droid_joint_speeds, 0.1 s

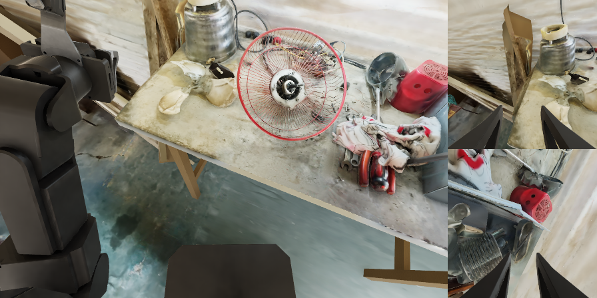R joints -77 98 73 -110 -10 53 17, 462 -502 206, 64 -6 -76, 77 8 64, 29. L joints 11 -14 4 133 10 -7 -69, 532 237 218, 96 -4 -27, -10 -97 -22, 44. Torso joints 20. Base. Camera 216 26 432, 50 0 -87, -1 -100 0

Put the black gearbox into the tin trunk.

[0.00, 0.00, 0.00, 0.00, 0.00, 0.00, 0.00, 0.70, 0.00, 0.00, 0.00, 0.00, 0.00, 0.00, 0.00, 0.55, 0.000, 0.044, 0.019, 0.09]
